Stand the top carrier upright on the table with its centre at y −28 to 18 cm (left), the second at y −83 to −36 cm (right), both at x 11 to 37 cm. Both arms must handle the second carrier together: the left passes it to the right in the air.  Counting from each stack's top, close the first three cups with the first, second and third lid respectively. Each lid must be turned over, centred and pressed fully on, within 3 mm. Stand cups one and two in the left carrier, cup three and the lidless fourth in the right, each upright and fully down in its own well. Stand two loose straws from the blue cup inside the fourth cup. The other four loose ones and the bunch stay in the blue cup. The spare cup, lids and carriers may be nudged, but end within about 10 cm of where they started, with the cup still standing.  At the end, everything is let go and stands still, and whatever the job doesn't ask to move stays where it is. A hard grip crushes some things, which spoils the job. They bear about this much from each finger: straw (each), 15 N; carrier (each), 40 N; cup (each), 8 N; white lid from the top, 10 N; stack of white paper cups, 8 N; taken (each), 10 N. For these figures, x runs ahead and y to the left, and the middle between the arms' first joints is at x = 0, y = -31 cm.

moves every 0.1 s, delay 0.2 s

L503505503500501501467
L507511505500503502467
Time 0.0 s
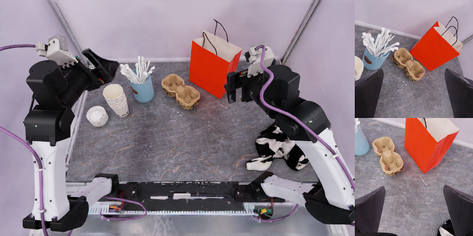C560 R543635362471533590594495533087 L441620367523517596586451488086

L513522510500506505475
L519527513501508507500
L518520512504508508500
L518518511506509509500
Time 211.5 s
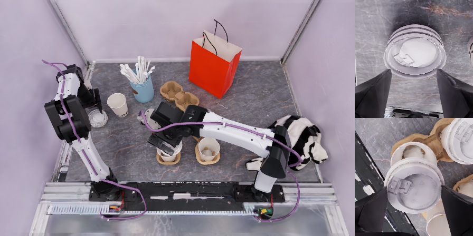C560 R484693334457588518541501591077 L392723385498600505594500534063

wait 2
R498503501 L500502500
R497505502 L501505500
R492511504499500499500 L501510499
R489515506 L502515498
R489516505 L502514498
R490515505499500498500 L501513500
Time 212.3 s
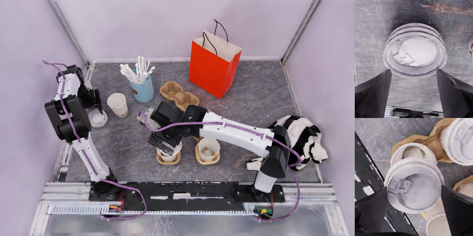C560 R484694334457588518541501591077 L392724384499600504594500534063

R492511504 L500511502
R492510504 L500511501
R492510504 L500511501
R494511504 L501510500
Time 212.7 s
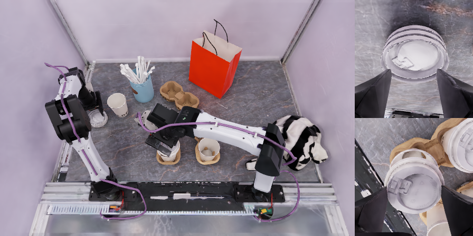C560 R482698335459589518541501591077 L392727384499600504594500534063

R496512503 L500508500
R498513502 L501508500
R499511501 L501507500
R498509501 L501507499
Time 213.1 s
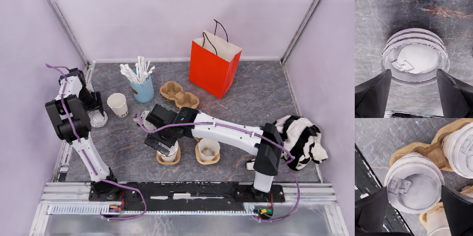C560 R480700336458589518541501591077 L392728384498600504594500534063

R498507501 L501507499
R499507501 L501506499
R500507501 L500503500
R500507501 L500502501
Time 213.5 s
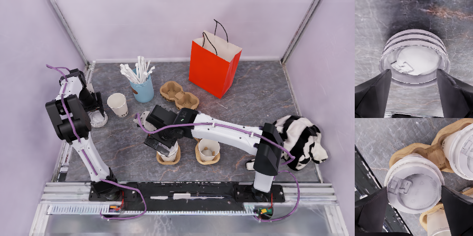C560 R480701336457589518540501591077 L393729383498600504594500534063

R500507501
R500505501
R501502500
hold
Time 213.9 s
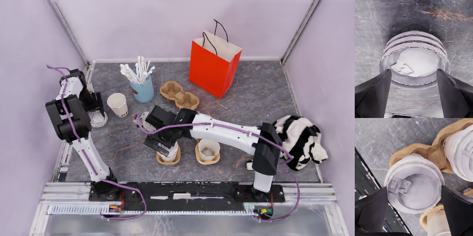C560 R480702336458589518540501591077 L392729384498600505594500534063

hold
hold
R500498500
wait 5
R500500500
R500502500
R500506500
R500509500
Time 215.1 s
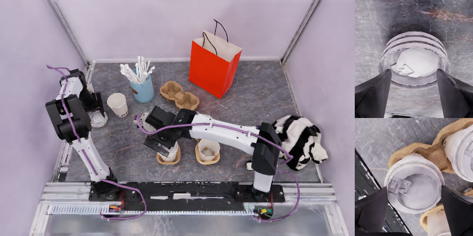C560 R480703336459590517541501591077 L392729384498600505594500534063

R499506500
R498505500
R499506500
R501507500
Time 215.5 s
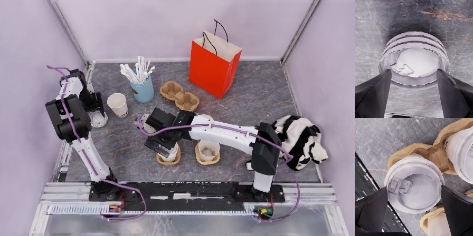C560 R480705336459589517541501591077 L392729384498600505594500534063

R502509499
R502508499
R503509498 L500500499500499500520
R503510498 L500500499500499500520
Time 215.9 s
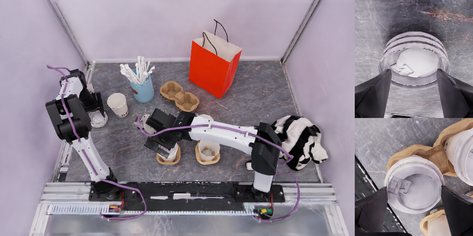C560 R479707336458589518541501591077 L392730384498600505594500534063

R503510498 L500500499500499500516
R503510498
R503510498498500498500
R503510498498500497500
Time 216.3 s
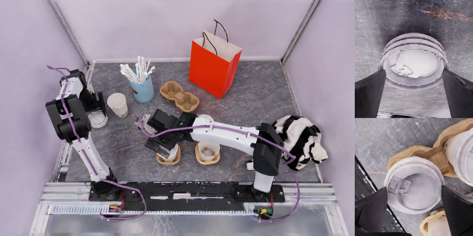C560 R479707336457588519541501591077 L393730384498600504594500535079

R504510497498500497500
R504509497498500497500
R504509498498500497500
R504509498498500497500
R504509498498500497500
R504509497498500497500
R504509497498499497500 L499499502
R504509497498499497500 L499499502
R504509497498500497500 L499499502
R504509497498500497500 L499499502
R504509497498500497500
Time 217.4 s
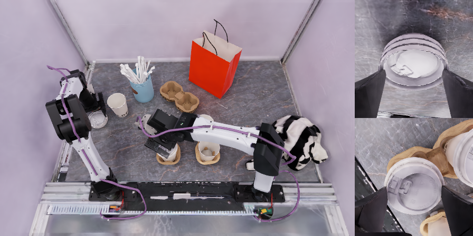C560 R479707336456588519541501591077 L393730383499600504594500535079

R504509497498500496500 L499499502
R504509497498499496500
R503505498498499496500 L499497502
R502501499498500496500 L499495501
R502501499498500496500 L499489501
R502501499498500497500 L499482501
R502501499498500497500 L499476501
R502501498498500497500 L499472502
R502501498498500497500 L499472501
R502501498498500497500 L500474500
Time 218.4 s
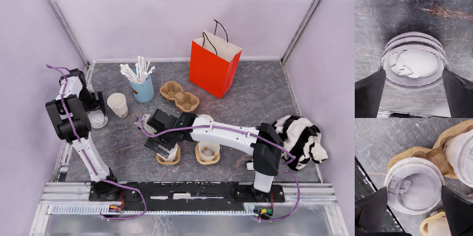C560 R479707337456588519541501591077 L393728384499600504594500535079

R502501499498500497500 L500477499
R502501498 L500477500
R502501498 L500477500
R501501498 L500476500
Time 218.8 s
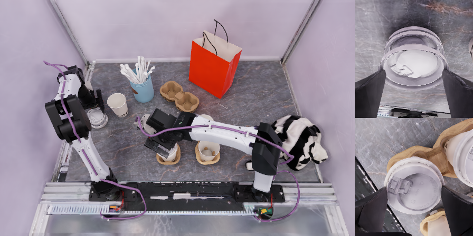C560 R479707336458589518541501591077 L393724384499600503594500535079

L499476501
R500500499500499500504 L499477501
L499479501503501501500
L500481501503501501500
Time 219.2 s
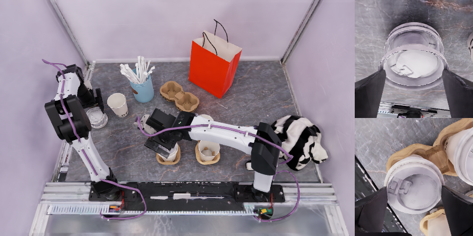C560 R480707336459590518541501591077 L393722384499600502594500535079

L500482501503501501500
L499483502503500501500
L499483502503500501500
L499483502504500501500
